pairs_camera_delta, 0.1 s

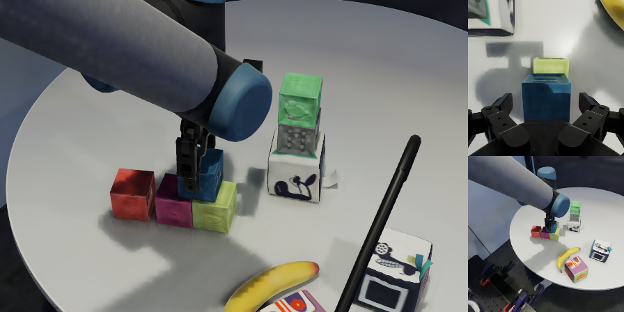R -47 12 986, 0 75 66, -20 65 -73, 85. Camera 750, 0 -76 -65

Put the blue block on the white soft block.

position x=+0 y=+8 z=+5 rotation rx=-0.4 ry=+0.0 rz=+0.0 grip=-13
